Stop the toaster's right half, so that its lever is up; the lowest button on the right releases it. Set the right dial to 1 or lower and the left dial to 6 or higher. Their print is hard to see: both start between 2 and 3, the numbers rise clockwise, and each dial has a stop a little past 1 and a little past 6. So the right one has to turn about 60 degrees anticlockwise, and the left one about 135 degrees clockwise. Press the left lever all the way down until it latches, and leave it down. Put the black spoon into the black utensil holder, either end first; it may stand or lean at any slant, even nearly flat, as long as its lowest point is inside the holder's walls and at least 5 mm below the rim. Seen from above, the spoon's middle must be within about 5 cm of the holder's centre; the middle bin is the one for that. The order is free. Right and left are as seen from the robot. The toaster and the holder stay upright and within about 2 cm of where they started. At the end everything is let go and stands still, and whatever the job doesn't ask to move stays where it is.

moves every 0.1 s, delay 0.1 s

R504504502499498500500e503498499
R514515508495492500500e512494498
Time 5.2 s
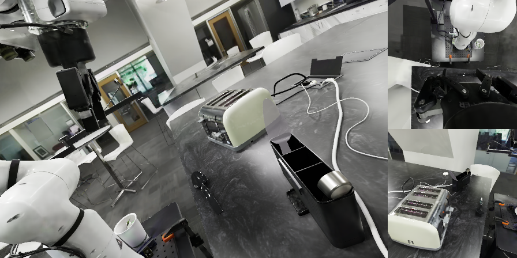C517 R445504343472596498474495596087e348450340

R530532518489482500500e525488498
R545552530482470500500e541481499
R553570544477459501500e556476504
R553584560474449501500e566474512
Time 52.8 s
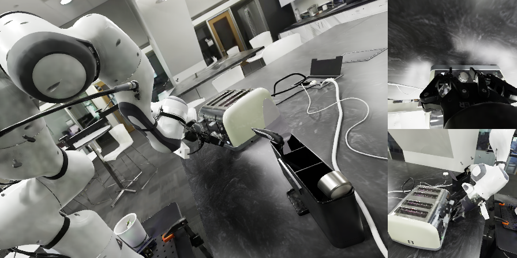C517 R483586452547581534455489588048e445466340

R489493505518509511500
R492494506514507509500
R493496505510505506500
R496496506506504504500
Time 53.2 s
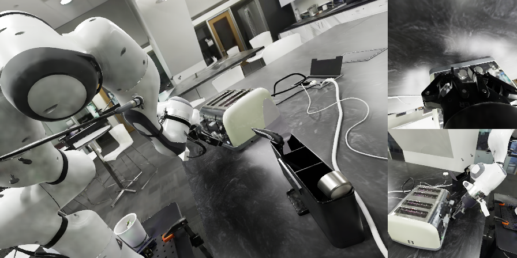C517 R483585453542580543462473588047e447470333

R500496506504503503500
R503496506503503502500
R502496505503502502500
R499498504502502502500
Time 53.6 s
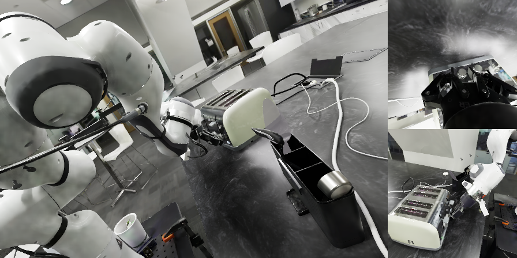C517 R484585454542579544463471588047e448472331

R497499503
R495500502
R495500502
R495500502
R496500501
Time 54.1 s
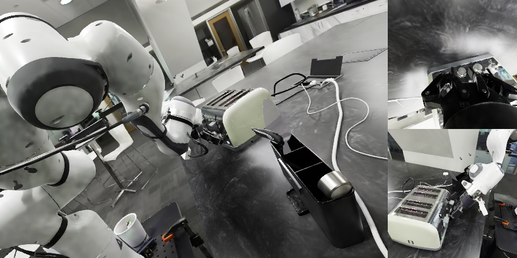C517 R484584455542579545463470588047e448472331

R496500501
R497500500
R498500499
R499500498
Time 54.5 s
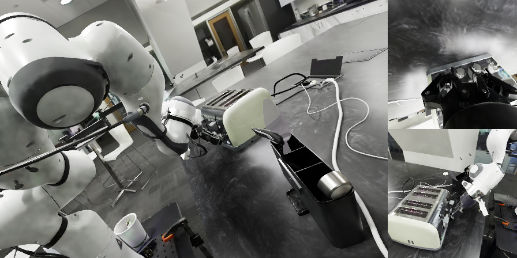C517 R484584455541579545464469588047e449472332

R499500498
R499500498
R499500498
hold
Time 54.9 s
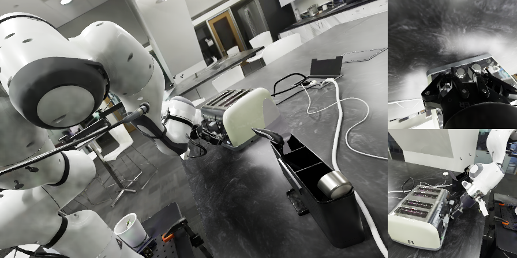C517 R483585455541580545465468588047e449472332

hold
hold
hold
hold
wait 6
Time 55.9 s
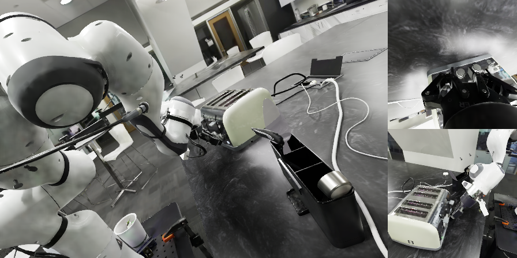C517 R483584455541580544465469588047e448472332

R500500500500500499460
R500500500500500499460
R500500500500500499460
R501500500500500499465
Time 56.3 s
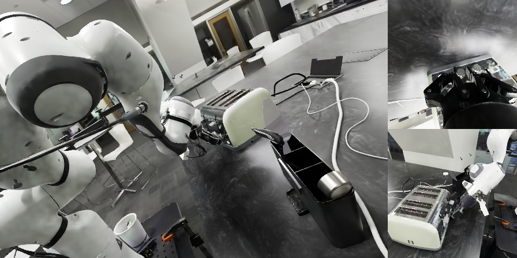C517 R483584455541579545465469588027e448472332

R502501499496500498473
R502502498492500496473
R503502498485500493473
R503502497478499491490
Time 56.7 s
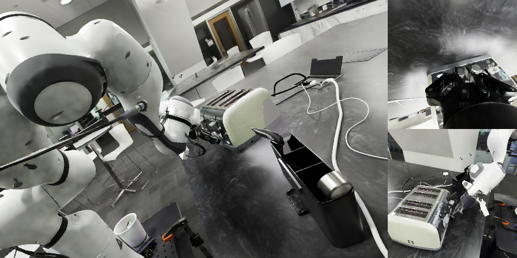C517 R483584455542580542464473589027e447469335

R503502497474499489490
R503502497472499488490
R503502496472499488490
R503501496472499488490
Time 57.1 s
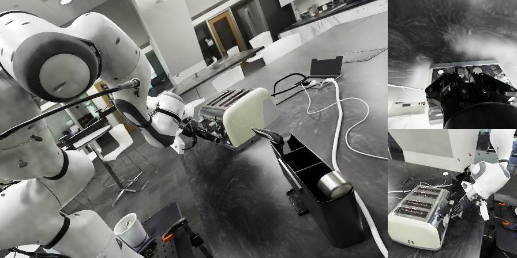C517 R483584455551583522462499592027e444463346

R503501496473499489490
R503501496473499489490
R503501496473499489490
R503501496473499490490
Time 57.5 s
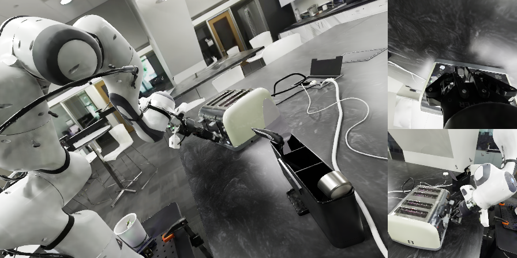C517 R483584455560580502463527589027e441461359

R503501496472499490490
R503501495472500490490
R503500495471500490490
R503500495471500491490
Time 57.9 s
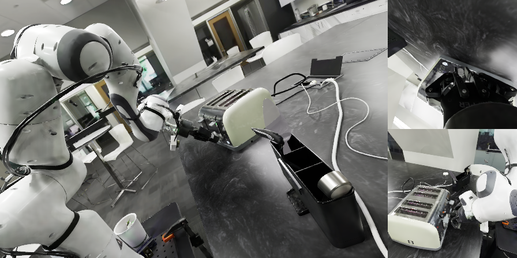C517 R483584454569570484466551579027e440463371

R503500495473501492490
R503500495476501493490
R503500495480501494490
R503500495482501496490
